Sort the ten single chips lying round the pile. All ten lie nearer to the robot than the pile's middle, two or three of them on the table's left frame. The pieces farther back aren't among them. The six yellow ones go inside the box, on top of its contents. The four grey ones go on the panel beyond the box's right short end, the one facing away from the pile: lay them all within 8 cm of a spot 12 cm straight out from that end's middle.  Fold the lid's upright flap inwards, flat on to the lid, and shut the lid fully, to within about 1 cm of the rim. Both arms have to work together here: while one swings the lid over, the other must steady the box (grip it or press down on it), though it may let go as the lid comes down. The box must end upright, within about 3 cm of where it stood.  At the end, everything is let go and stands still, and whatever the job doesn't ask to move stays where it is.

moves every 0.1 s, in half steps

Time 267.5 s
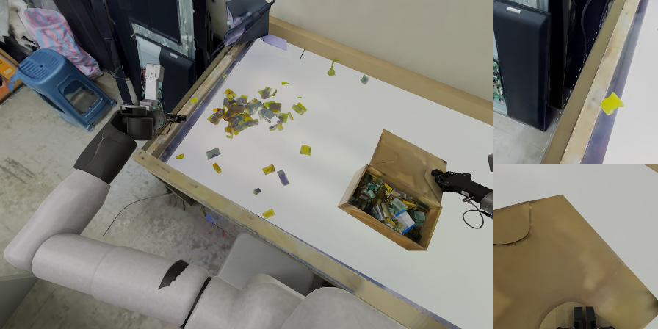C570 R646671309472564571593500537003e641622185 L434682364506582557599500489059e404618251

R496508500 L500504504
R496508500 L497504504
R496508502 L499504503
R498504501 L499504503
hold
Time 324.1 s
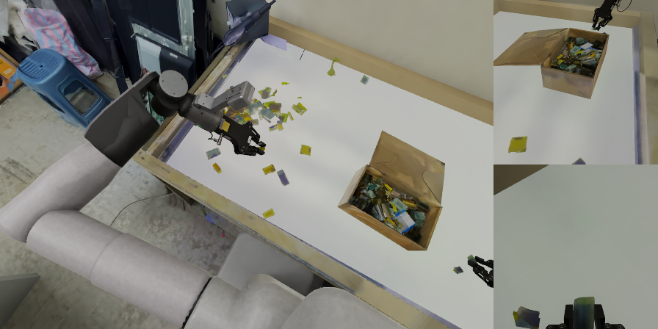C570 R670686244478582553593501537019e635612149 L511642313579558479476497403017e408606263

L591518513485508478490e540560572
L606520508486512480490e552558579
L617524498485514483490e566556581
L629526486486516485490e579546584
L639524474488520490490e591536582
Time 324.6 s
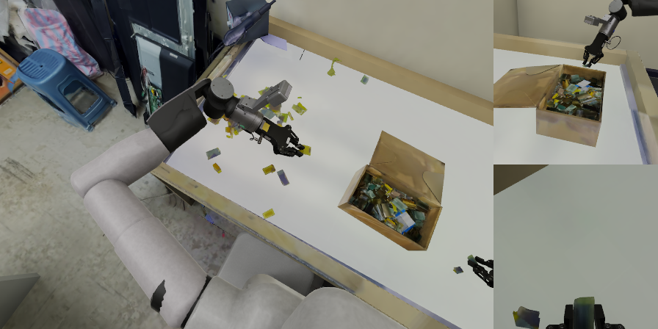C570 R670686244478582553593501537019e635612149 L542648313584539462463489408017e425620284

L643528461491522495490e607524581
L646528448495524498490e616512572
L641530438499524503490e623500565
L636532431506524508490e628486553
L627534427510524511490e630476543
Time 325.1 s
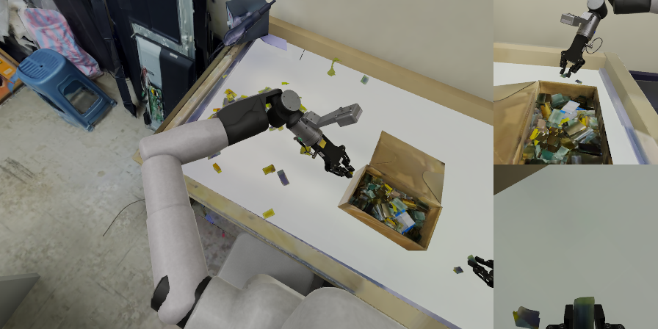C570 R670686244478582553593501537019e635612149 L578656299574540445446486417017e455621301

L615536426514524511490e630466530
L601540428518522514490e624460517
L588540435522520514490e616456505
L575540443524518513490e607454496
L561536452524516513490e597456488
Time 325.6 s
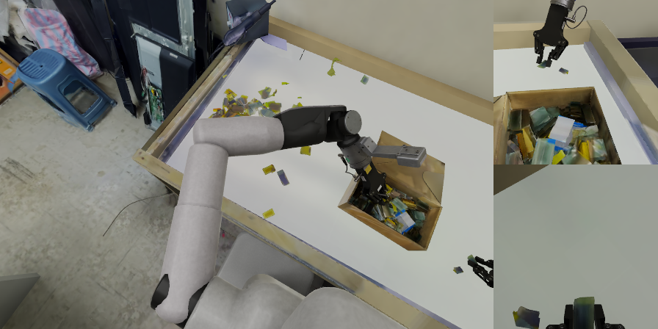C570 R670686244478582553593501537019e635612149 L601666282558557441433493426017e484612304

L551532464525514510490e583460484
L542528473522512509490e569464482
L531522481519508506490e554470483
L522516489515506504490e536478487
L512510497508504503490e522486491
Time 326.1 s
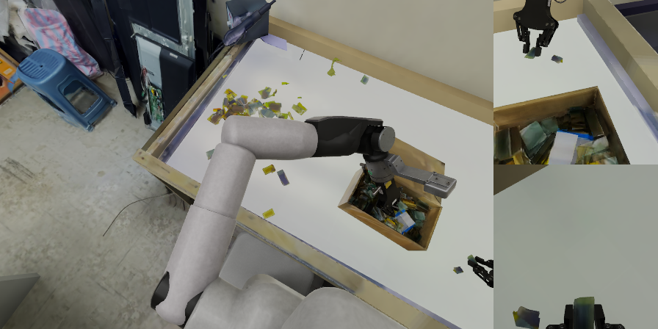C570 R670686244478582553593501537019e635612149 L610672276550568447427500432017e499605300

L504504500e509494496
hold
hold
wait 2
R500500500501500497514 L499500503503500501514
R500498500501500497512 L498500501503500501512
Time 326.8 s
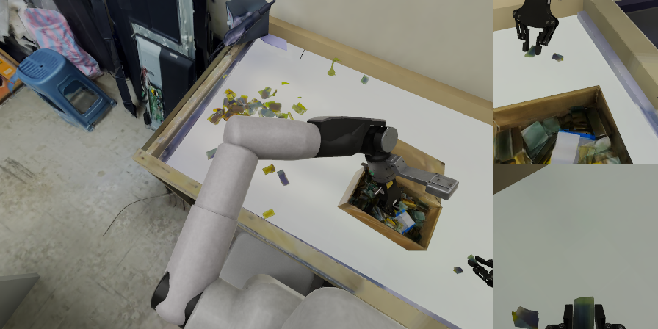C570 R670686244479582554593500537024e635612148 L611672276549569447427500432022e500604299

R499498498500500500509 L500500500500500500509
hold
R500476500 L500476500
R498452501 L500452500
R465432519501498497536 L464432513503488501523
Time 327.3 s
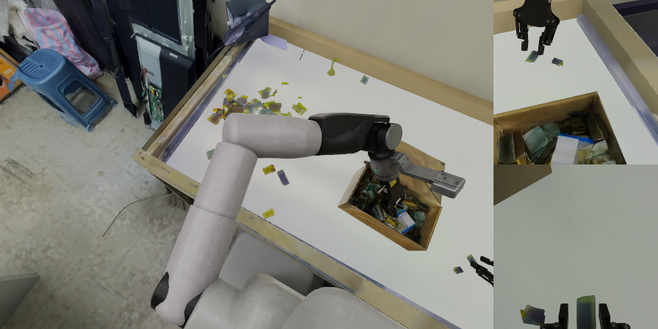C570 R669681244479582553593501537035e634611147 L609666276549570448428500431031e496601300

R430428534501494497536 L427428524505476502523
R409426542504492498524 L408426530506474504514
R413428540504494498507 L406426526504474505500
R411428537501494497500 L409426527504474505500
R410426540501494497500 L409426529506474504500
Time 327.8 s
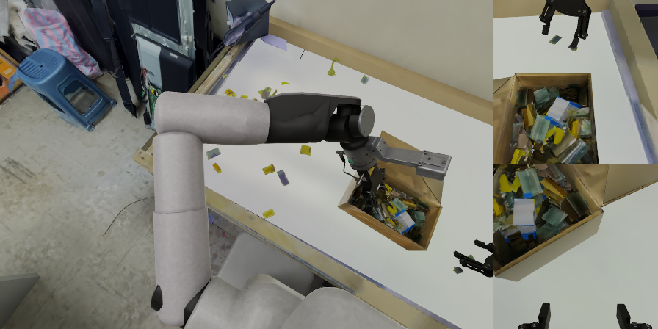C570 R647664253477583551592501540065e633607145 L586649284556575465447499415049e470589301

R446452526504494498500 L448452517504486500500
R482482513 L486480503
L498498496
hold
L497500504499498498500e494504501
